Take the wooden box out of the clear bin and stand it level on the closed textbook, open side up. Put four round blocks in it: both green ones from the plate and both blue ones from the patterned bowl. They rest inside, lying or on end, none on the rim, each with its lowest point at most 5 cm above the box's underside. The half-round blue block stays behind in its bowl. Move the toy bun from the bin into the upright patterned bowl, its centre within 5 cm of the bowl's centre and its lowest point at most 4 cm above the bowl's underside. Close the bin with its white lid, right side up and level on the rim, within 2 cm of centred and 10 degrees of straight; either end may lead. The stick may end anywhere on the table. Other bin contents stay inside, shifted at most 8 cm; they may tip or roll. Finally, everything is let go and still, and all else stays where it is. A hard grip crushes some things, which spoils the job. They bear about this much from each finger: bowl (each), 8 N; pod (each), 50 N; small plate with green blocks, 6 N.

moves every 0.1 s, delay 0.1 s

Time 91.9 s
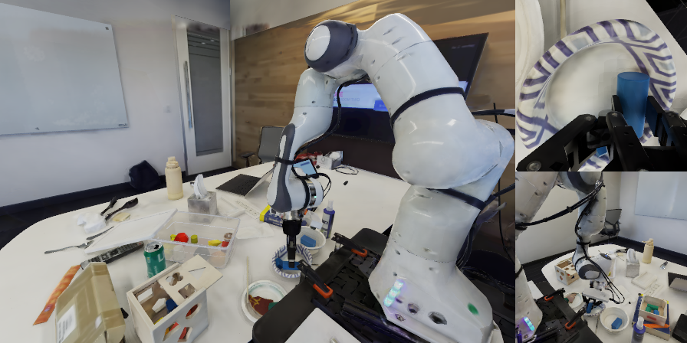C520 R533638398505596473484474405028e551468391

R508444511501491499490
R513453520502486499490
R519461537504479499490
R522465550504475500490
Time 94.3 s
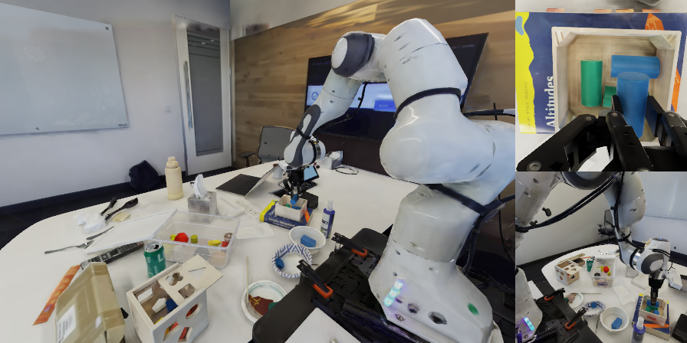C520 R550617485504599510589501455028e573471402

R502496498
R502496498
R501497498
R501497498
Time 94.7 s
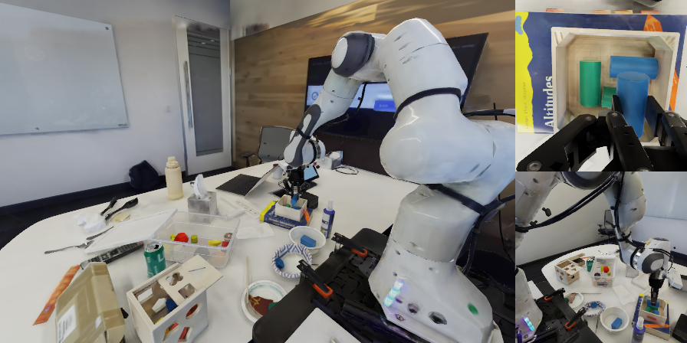C520 R550617485505599509589500455028e573471401

R501498498
R500499498
R500500498
R500500498
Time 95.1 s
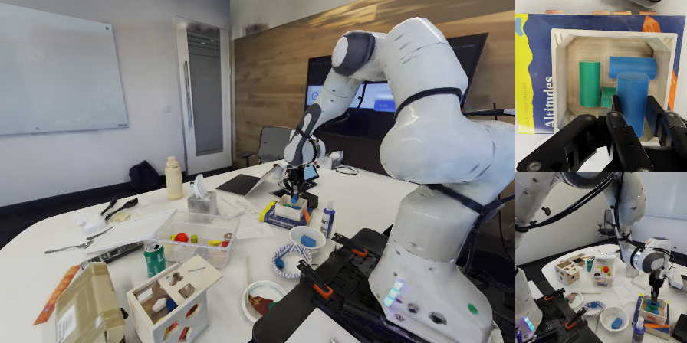C520 R550616485505599509589500454028e573470401

R500500498
R500500498
R500500498
R500500498
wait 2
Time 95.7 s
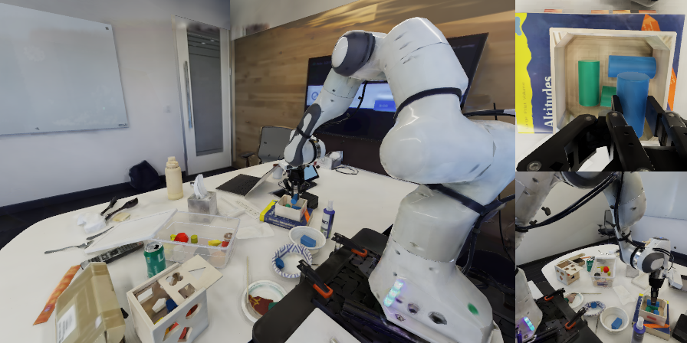C520 R550617484505599509589499454028e573470401

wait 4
R501501501
R503501502500502500490
R504511503
R504520504
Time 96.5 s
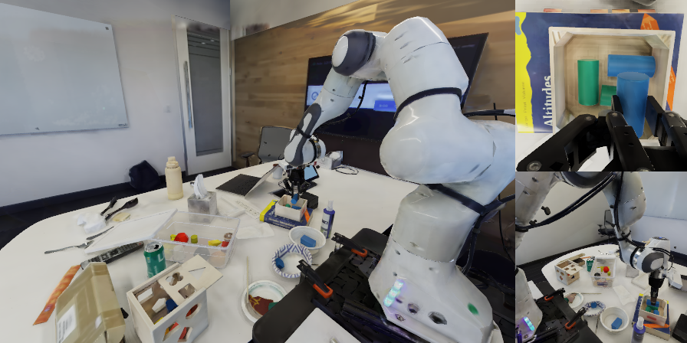C520 R550616484505599509588499453028e573471401

R504528505
R504534506
R503534509
R502531511
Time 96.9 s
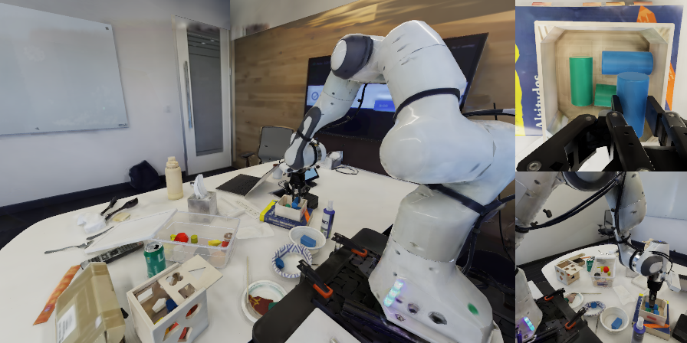C520 R552622482506600507588498453028e573473403

R501523513
R500516514
R499511514502500500514
R499508513502500500507
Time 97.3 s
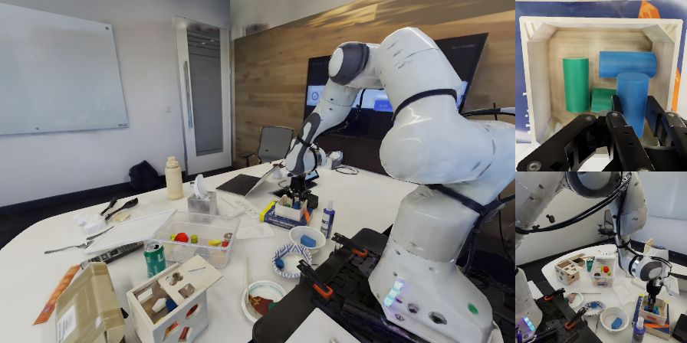C520 R552626482505600507588499453028e573476405

R499508511502500500507
R500507507
R499505503
R499502500
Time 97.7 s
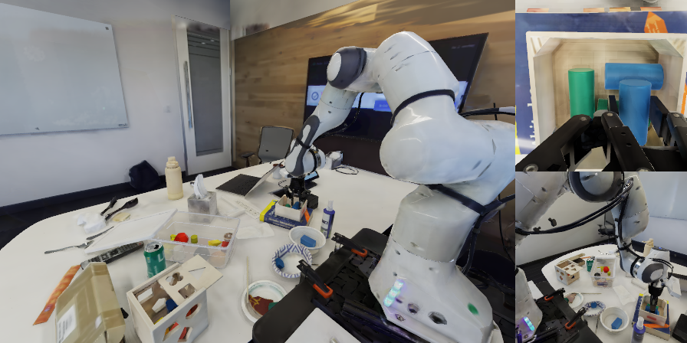C520 R552628485505599509588500453035e572478406

hold
R500498499
R501497499
R501498499
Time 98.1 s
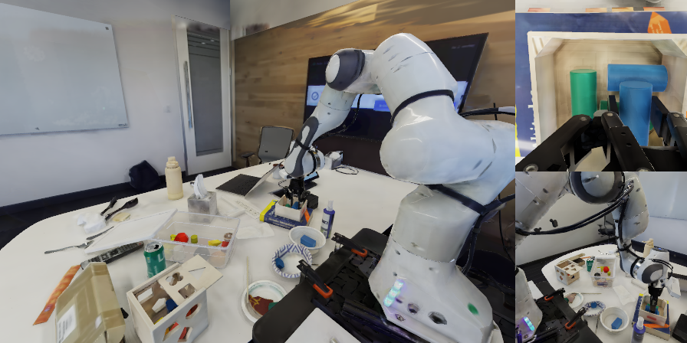C520 R552628486505599509588500453035e572479406

R501498499
R501498498
R500498498
R500498498
R500498498
R500498498
R500498498
R500498498
R501498498
R501499498
R501499497
R501500497
R501500498
hold
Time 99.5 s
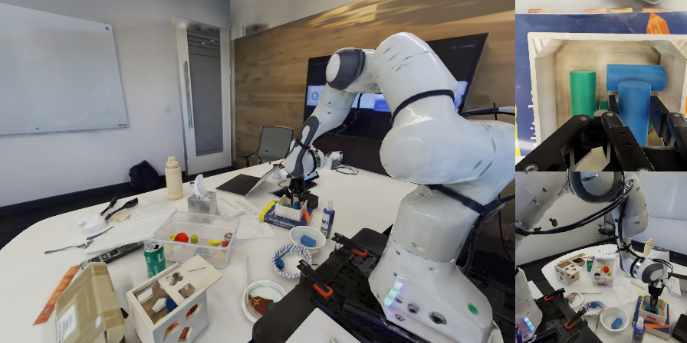C520 R552628485506599509588499453035e572478406

hold
hold
R499488498
R499475497
R495468493500500500540
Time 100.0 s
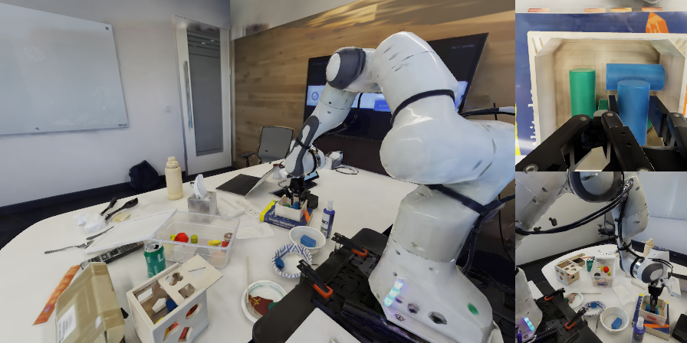C520 R552625485505599510588500453036e572476404

R491464488499500500540
R481472480498501500540
R473481474497502500540
R461491466496503500532
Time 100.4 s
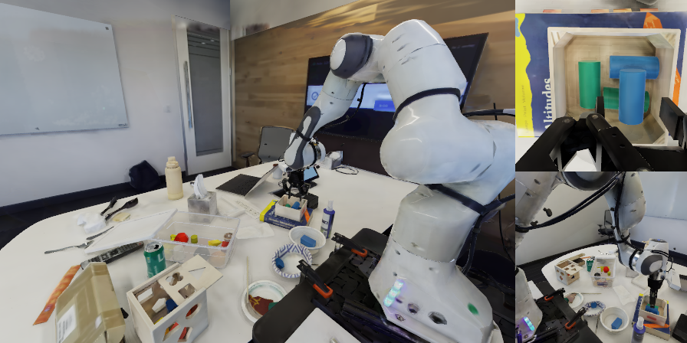C520 R547617481505599510588500452069e570470400

R451497460496503500523
R440500453496504499514
R433500448496505499505
R428500445496506499500
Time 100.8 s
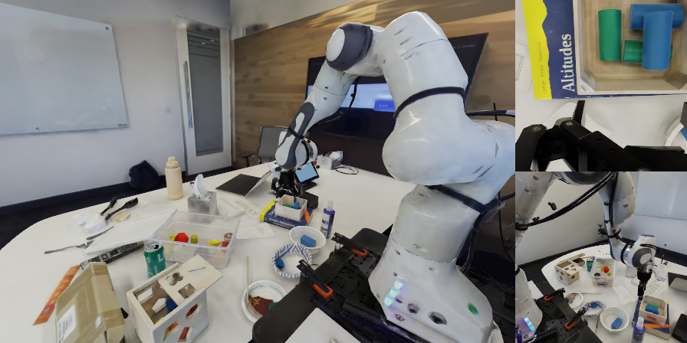C520 R531617470505600507586499449088e564468397

R426499444495506499500
R425498444495506499500
R425498444495507499500
R425499445496507499500
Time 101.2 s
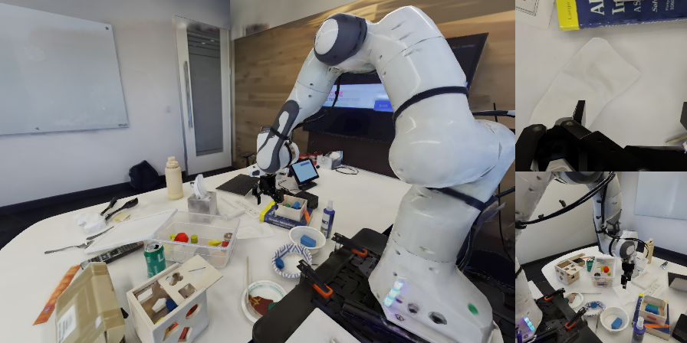C520 R508617453506600503584497445088e554466391

R425500446496507499500
R424500448496507499500
R422501450496507499500
R423502454496507499500
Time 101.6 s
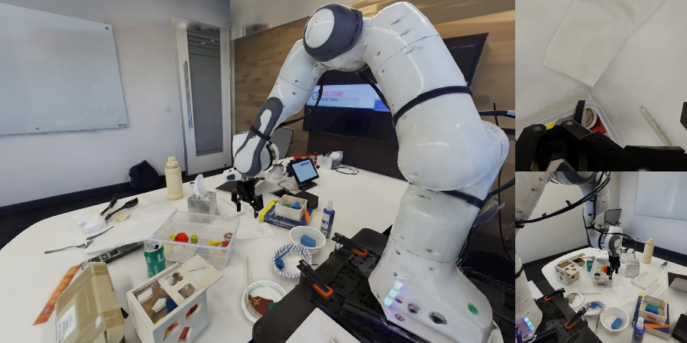C520 R486616434506600500580495440088e544467385

R424506457495507499500
R433509464495506500500
R441510471496505500500
R452511478496504500500
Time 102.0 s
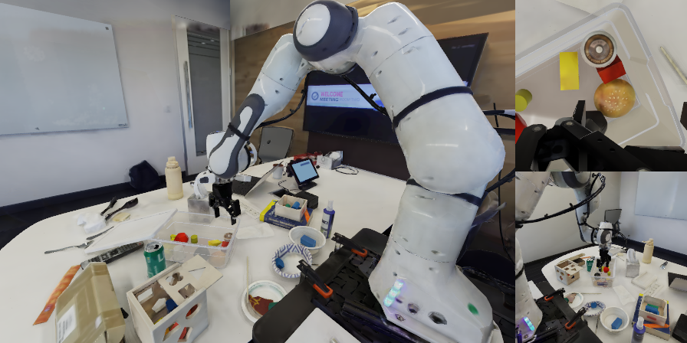C520 R466615420506600497577493437088e537469381

R459510483497504499500
R470509490497503499500
R479508496497502499500
R486508500497502500500
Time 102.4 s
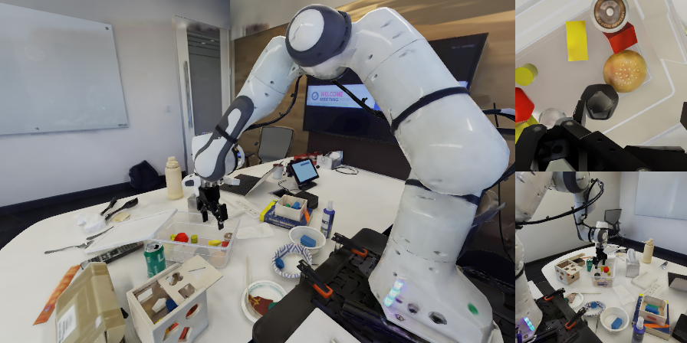C520 R459616415507600496576492435088e533472379

R489507502
R491507502
R491506502
R492506501
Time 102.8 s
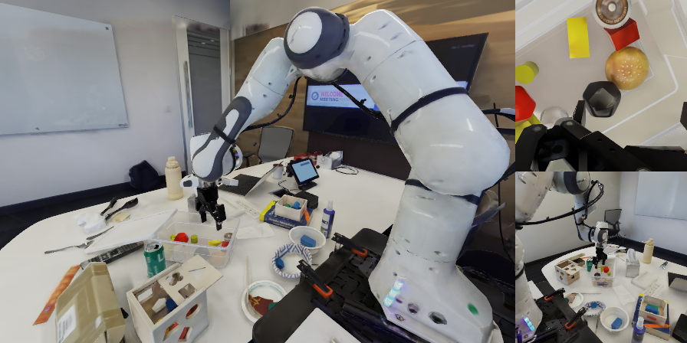C520 R458617416507600495575491434088e532473380

R493504501
R496502500
R498500500
hold
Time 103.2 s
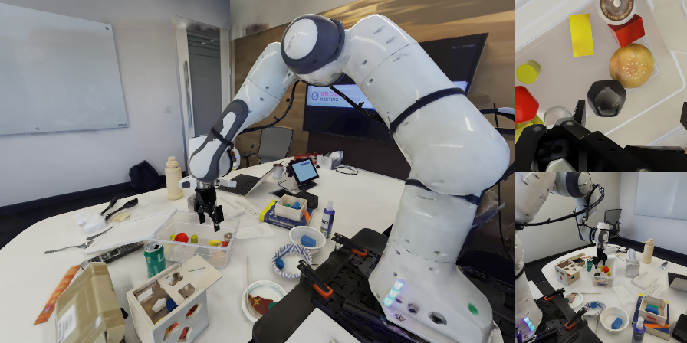C520 R456618416507600494574491433088e531475380

R501498499
R501498499
R502498499
R502499500
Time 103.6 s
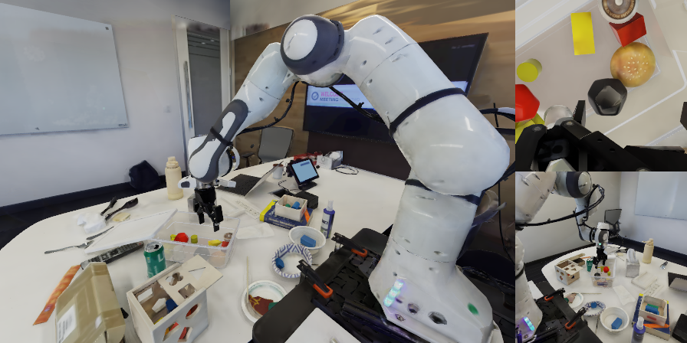C520 R456618416507600494575491434088e531475381

R502499500
R502499500
R502499500
R502499499
R502499499
R501499499
R501499499
R501499499
R502499499
R502499499
R502511499500499499500
R501523500
R501538501499497498500
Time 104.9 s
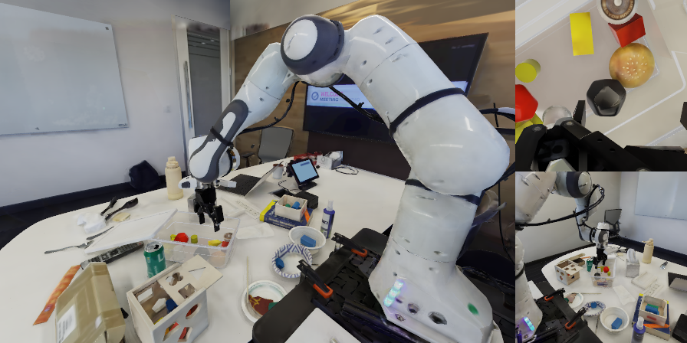C520 R457619416507600493575490435088e530476381

R499551502499497498500
R495559506500496499500
R492563510501496499500
R490559512502496500500
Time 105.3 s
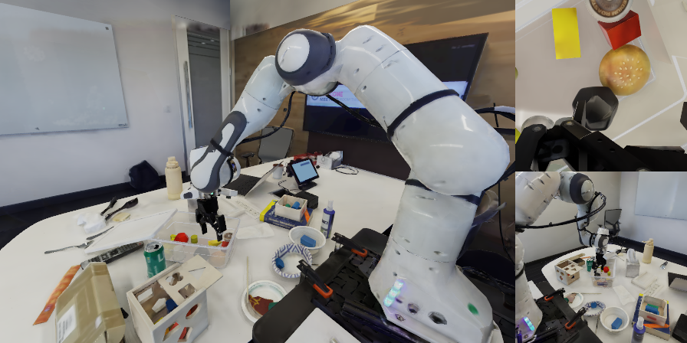C520 R459631413510599489576485437088e528483383

R490553512503497500500
R491543511503497501500
R492535510504498501500
R493529509504498501500
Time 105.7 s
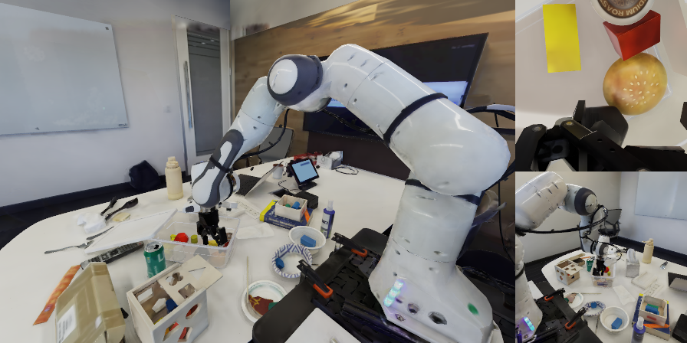C520 R460643413511599488577484438088e525492386

R494526509505498501500
R494525508505498501500
R494525508505498501500
R493521508504498501500
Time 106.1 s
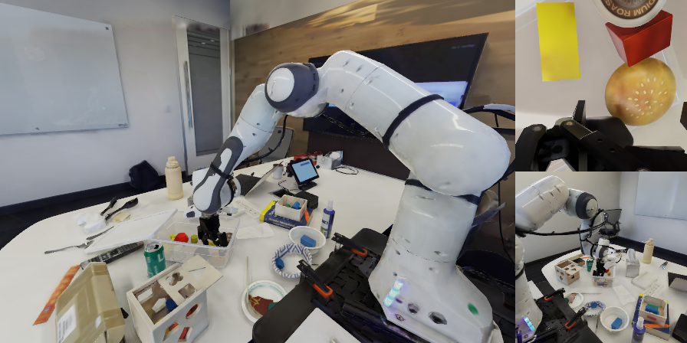C520 R460647413511599488577484438088e524495387

R493517509504498501500
R492513510504498501500
R492511510504498501500
R488511512504498501500
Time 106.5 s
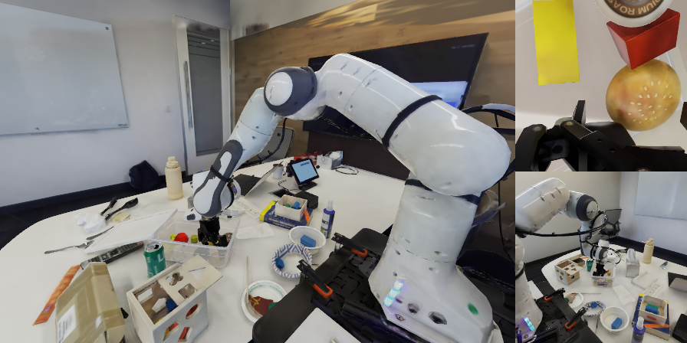C520 R460649413511599488577484438088e524497387

R484511513504498501500
R481511513504499500500
R480510513503499500500
R480509513503499499500
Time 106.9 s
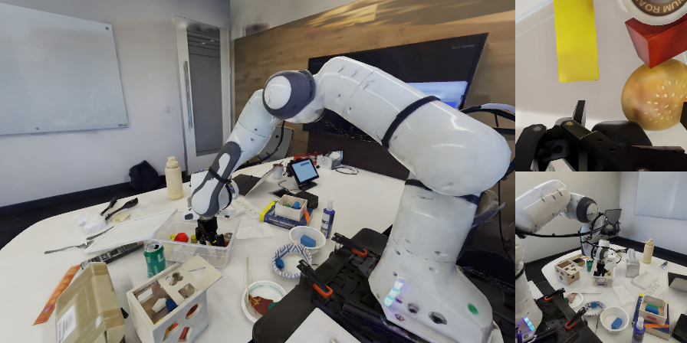C520 R456650415509599490578486439088e523500387

R481508513
R486508510
R491509508
R496500505
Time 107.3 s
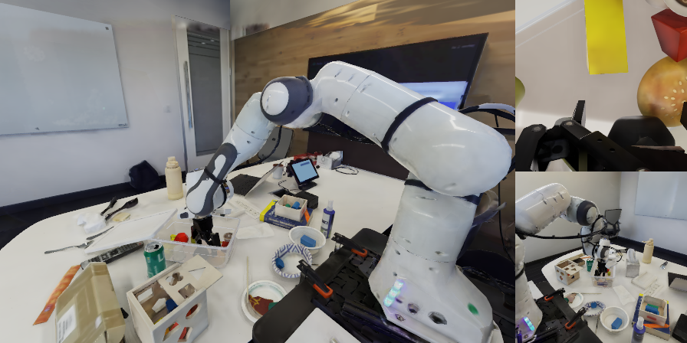C520 R452649417509599491578487439088e522502386

R499491504
R505487501503499500500
R511483497504498502500
R518482492505497503500
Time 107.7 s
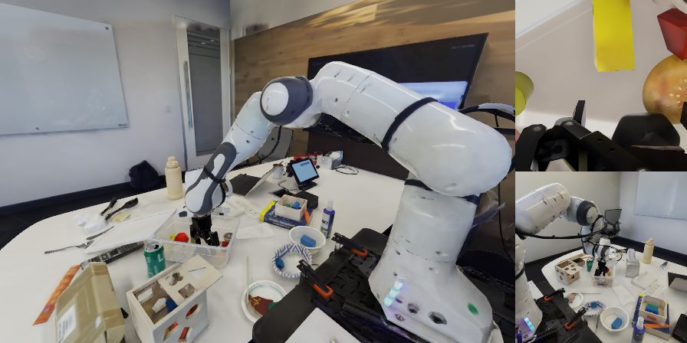C520 R451648418508599492578488439088e522500386

R524483489506496504500
R523487491505497503500
R518490494503499502500
R513492497
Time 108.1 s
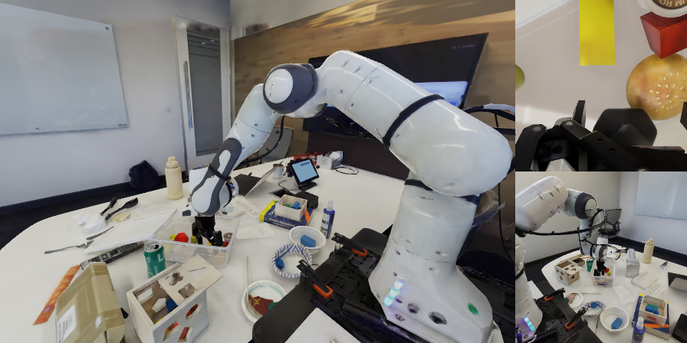C520 R455645415505600495581493441088e523494385

R508494499
R506496500
R505497501
R505497501
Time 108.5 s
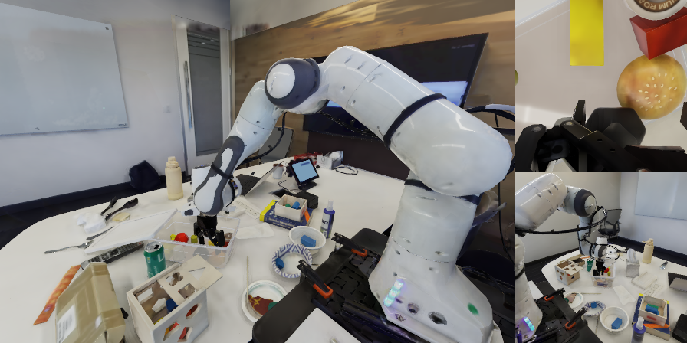C520 R456644415504600496581494442088e524492385

R503498501
R501498500
R500499500
hold
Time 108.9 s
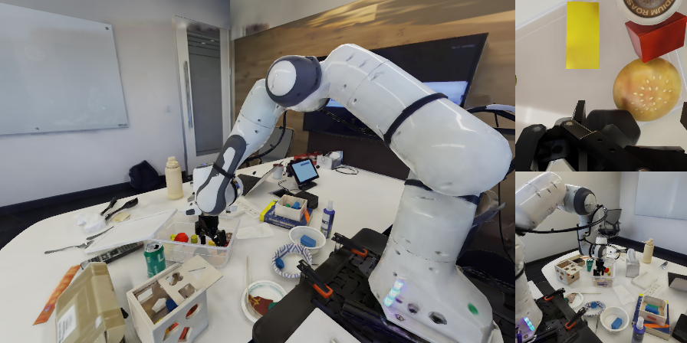C520 R457643415504600496581494441088e524491385

hold
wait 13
R498503501499501497500
R497505503497503495500
R498511502497503495500
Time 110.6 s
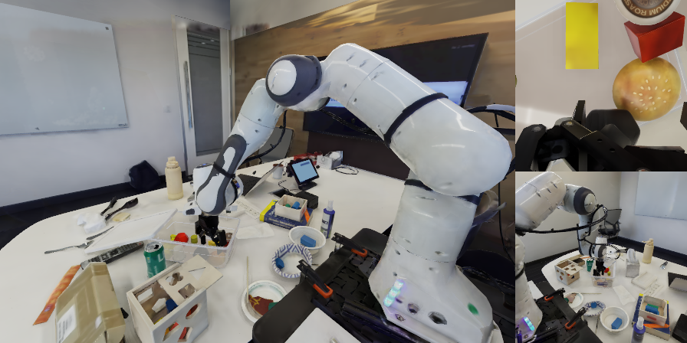C520 R457643415505600496580493440088e524492385

R498517501497503496500
R499521498498502498500
R501523496498502498500
R501522497
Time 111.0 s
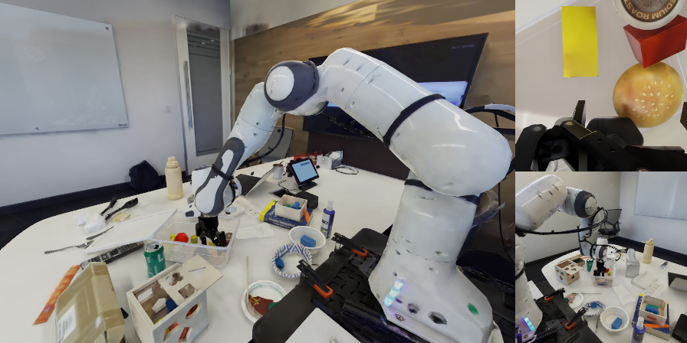C520 R458647415508600495579490439088e523495385

R499521498
R497515500
R496510502
R495506503
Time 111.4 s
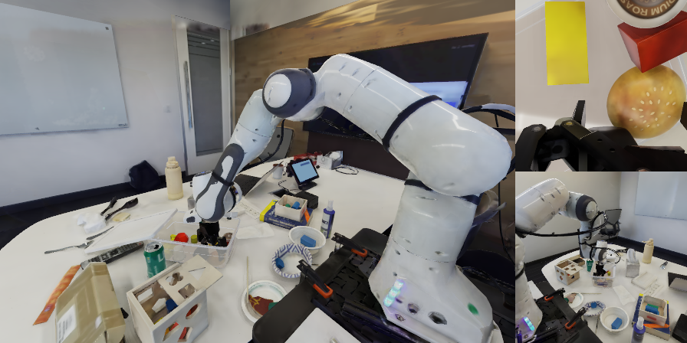C520 R459651414509599494578489439088e523498386

R495505503
R492505503
R490505504
R488506504
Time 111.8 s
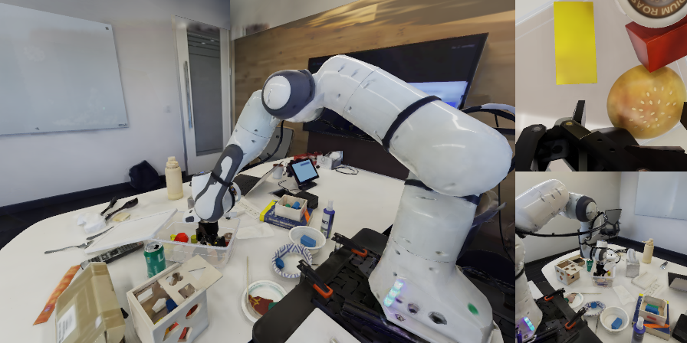C520 R457651415508600495578490439088e522499386

R488506505
R487506505
R487506505
R491506503
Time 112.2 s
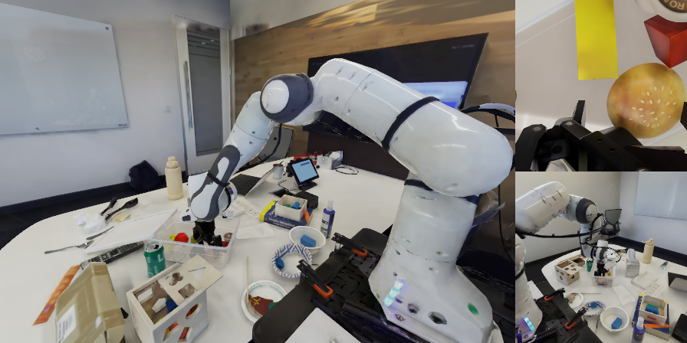C520 R453651417508600495578491438088e521501385

R495506501
R498497499
R500489498
R505484495499499501500
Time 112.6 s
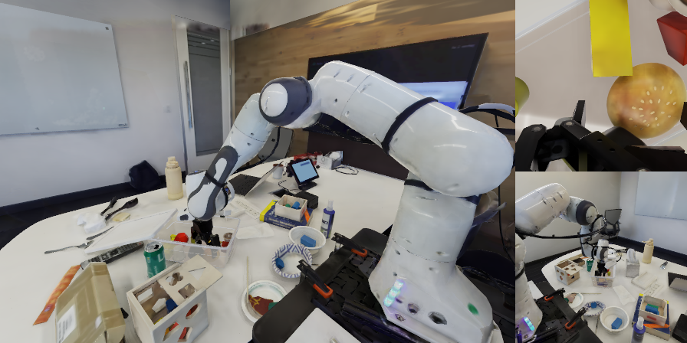C520 R452650418508600495578491438088e521502385

R510479493500498502500
R516476490500497503500
R522474487501496503500
R523478489501496502500
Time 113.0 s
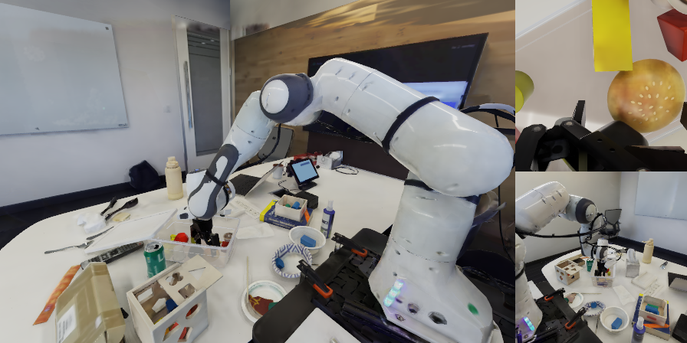C520 R452648417505600497579494439088e521499385

R521481492500497501500
R517485494
R514487496
R512488496
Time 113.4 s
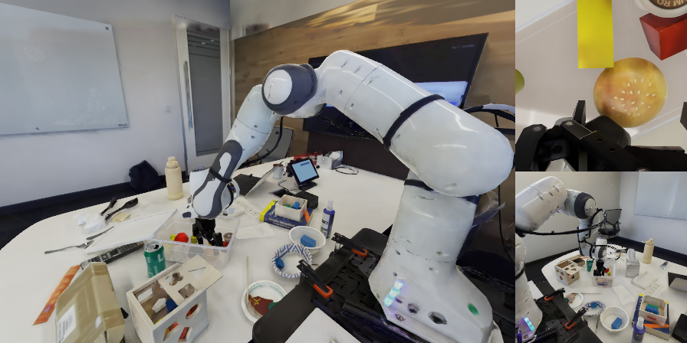C520 R454646416504600497579495439088e523495384

R511489497
R510491497
R509494496
R505498495
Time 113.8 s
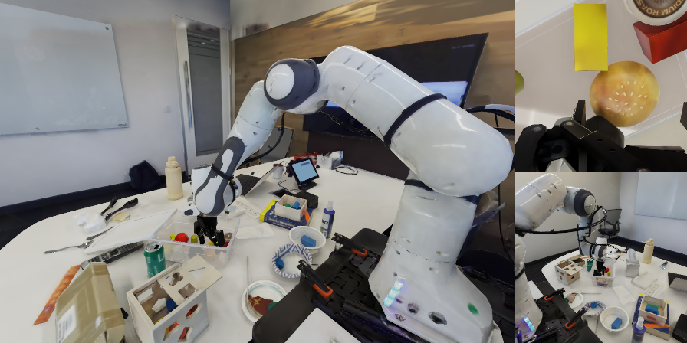C520 R457643416504600497580495440088e524492384

R502500495
R499502497
R498502499
R498502501
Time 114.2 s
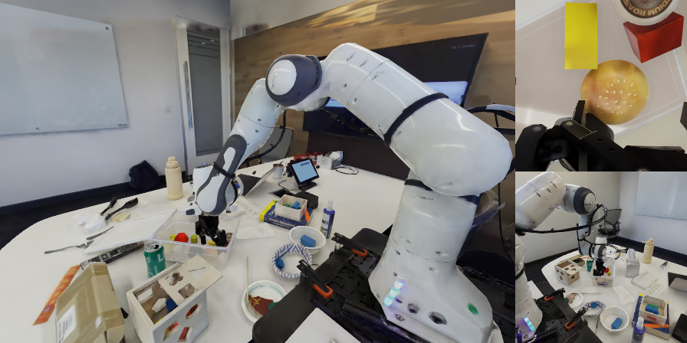C520 R457643415504600497581494441088e524491385

R498502501
R498502502
R498502501
R498502501
R498502501
R498502501
R498502501
R498502501
R498502501
R498502501
R498502501
R499502501
hold
